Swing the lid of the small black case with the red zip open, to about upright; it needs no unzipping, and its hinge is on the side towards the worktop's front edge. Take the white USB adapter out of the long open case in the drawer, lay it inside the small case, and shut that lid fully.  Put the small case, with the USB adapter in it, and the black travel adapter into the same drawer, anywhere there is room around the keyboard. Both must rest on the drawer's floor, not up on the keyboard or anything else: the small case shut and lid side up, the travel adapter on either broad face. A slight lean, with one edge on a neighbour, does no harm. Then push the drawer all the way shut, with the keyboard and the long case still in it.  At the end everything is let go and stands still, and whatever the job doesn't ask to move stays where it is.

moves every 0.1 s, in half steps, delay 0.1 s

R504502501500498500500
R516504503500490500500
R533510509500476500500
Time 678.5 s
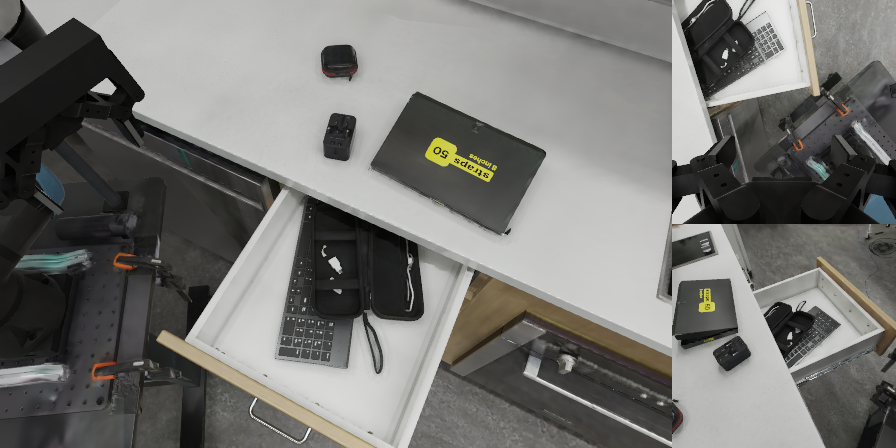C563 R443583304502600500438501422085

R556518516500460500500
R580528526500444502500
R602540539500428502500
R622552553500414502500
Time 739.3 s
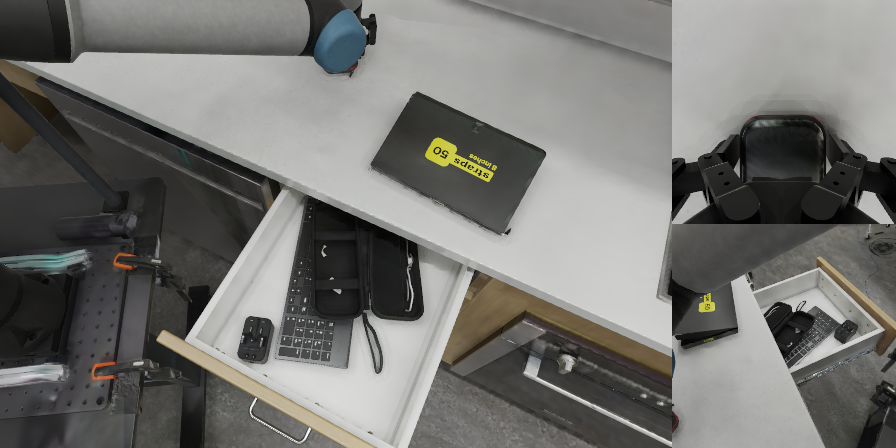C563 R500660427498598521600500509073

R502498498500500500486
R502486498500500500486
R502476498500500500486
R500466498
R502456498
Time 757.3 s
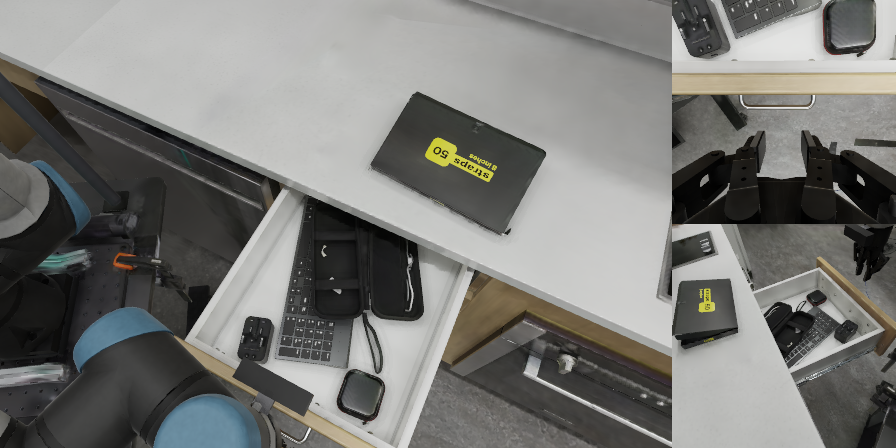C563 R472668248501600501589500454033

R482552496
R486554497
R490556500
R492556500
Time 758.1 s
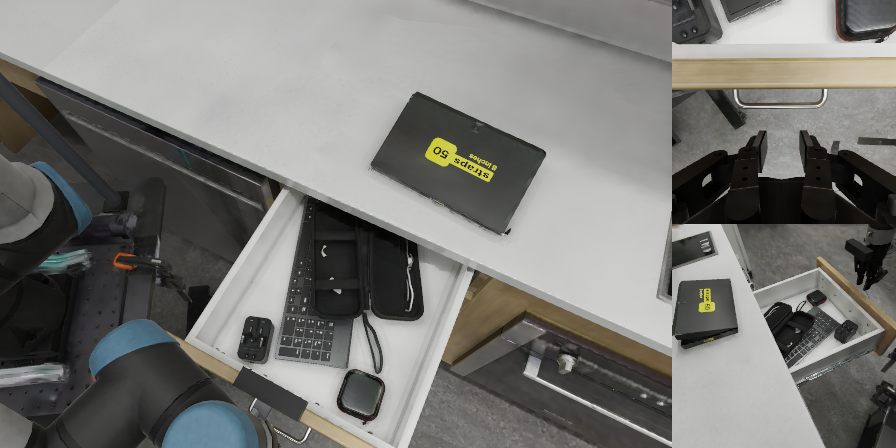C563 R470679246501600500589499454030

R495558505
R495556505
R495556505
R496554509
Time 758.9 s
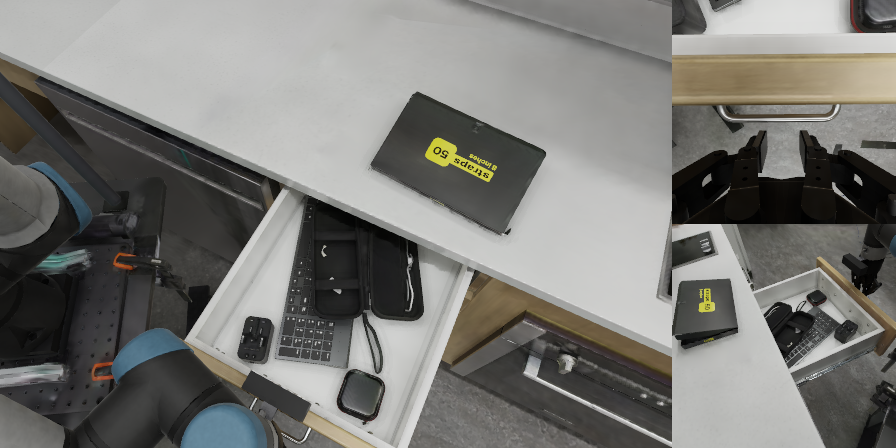C563 R471690247501600500589499454030

R516516547
R518512549
R518510551
R520510551
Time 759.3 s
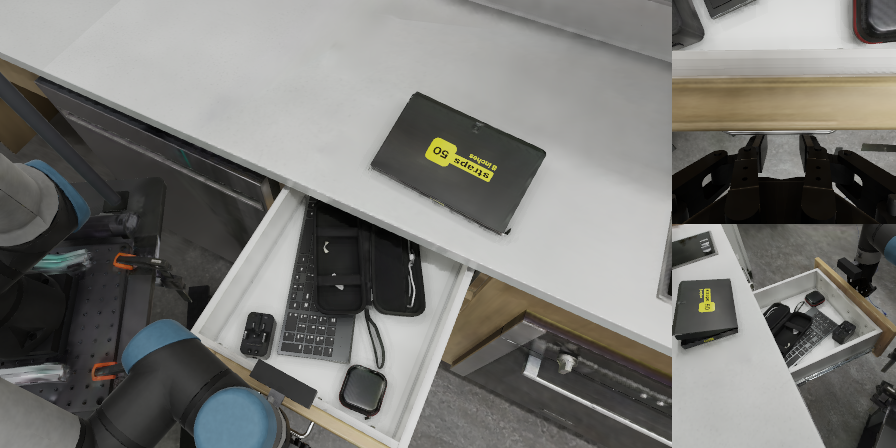C563 R473691251501600500589499454030

R520508551504500499500
R522508552507500497500
R522508552509500498500
R523508554511498496500
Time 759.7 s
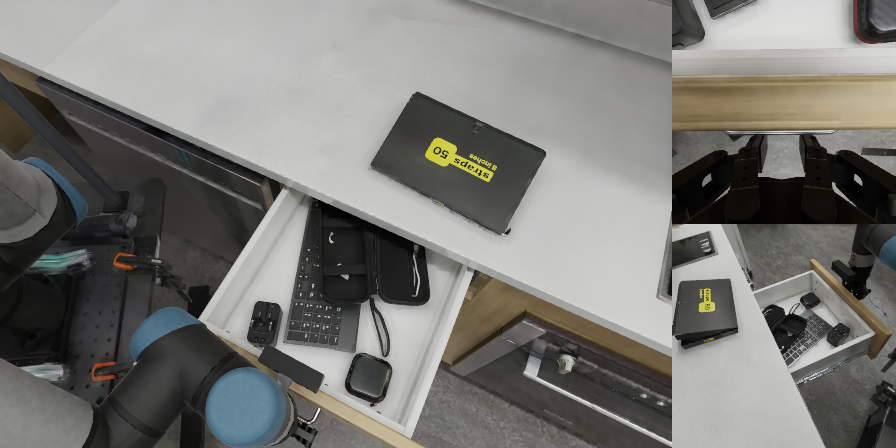C563 R475692257501600501588499453030

R522508552511498496500
R523508554511498496500
R521508554511500496500
R523508554513500497500
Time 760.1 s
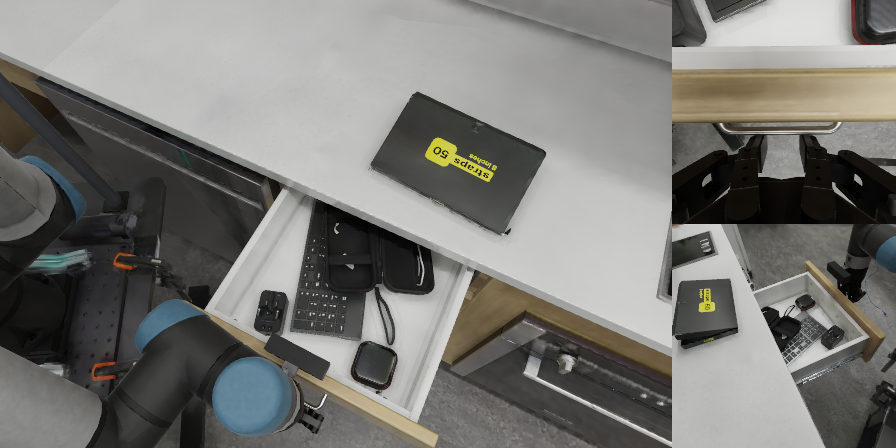C563 R478692262503600504589499454030

R523508554513500497500
R523508554513498497500
R522508552511498496500
R522508552511498496500
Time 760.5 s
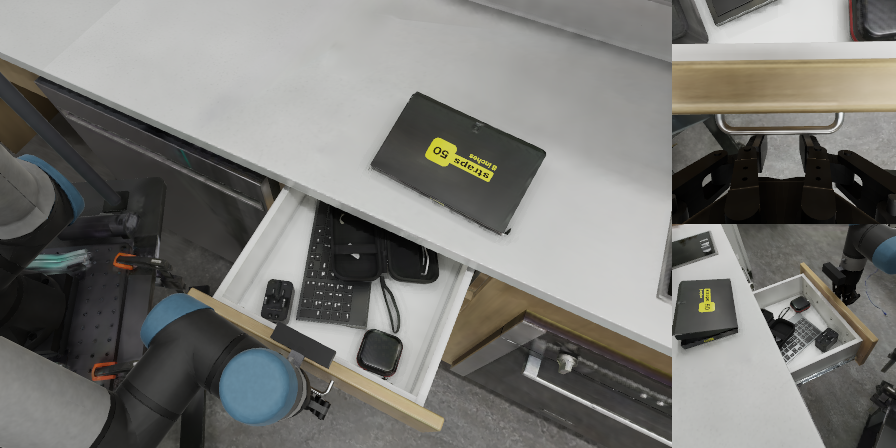C563 R481692267505600508589499453030

R522508552511500496500
R522508552511500496500
R523508554511500496500
R523508554511500496500
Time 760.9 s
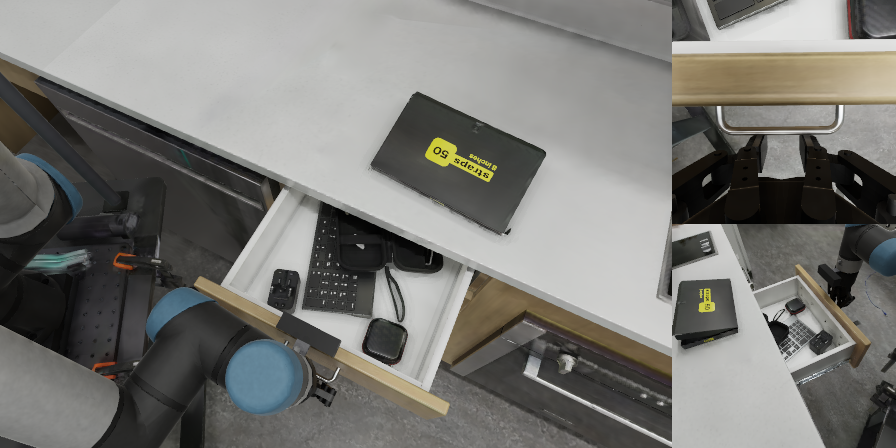C563 R483692273507599512589499453030

R522508552511498496500
R522508552511498496500
R522508552511498496500
R523508552511498496500
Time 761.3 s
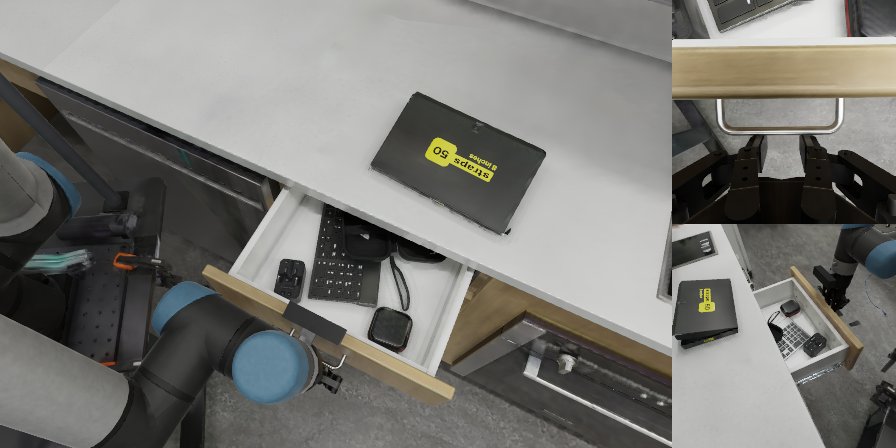C563 R486692278509598516589499454030

R523508554511500496500
R523508554511500496500
R523506554511500494500
R523506552511500494500
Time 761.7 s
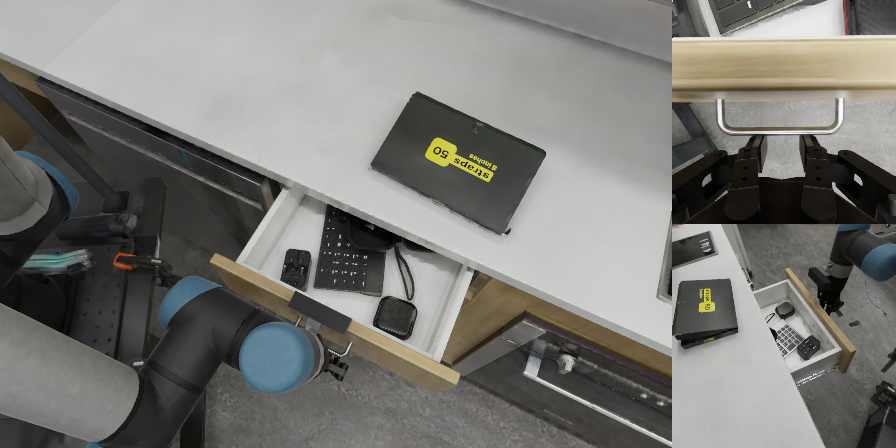C563 R489692283511597520589500453030

R522506552511498496500
R522506552511498496500
R522506552511498496500
R522506552511498496500
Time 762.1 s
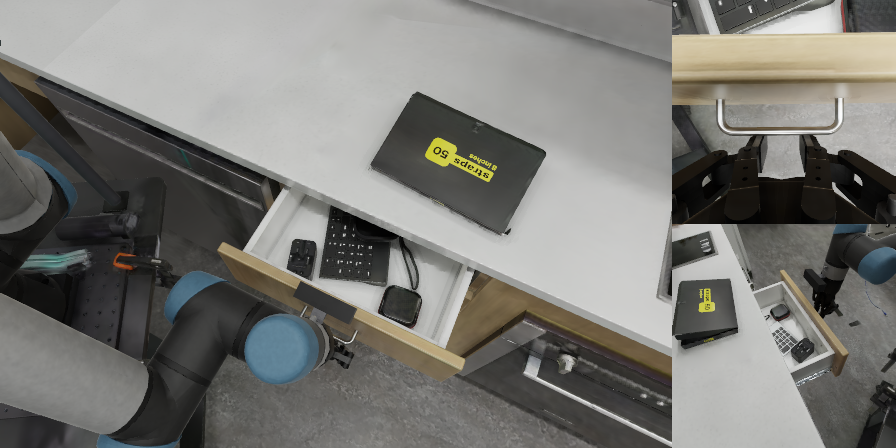C563 R492693289513596524589499454030

R522506552511500496500
R522506552511500496500
R522506552511500496500
R522506552511500496500
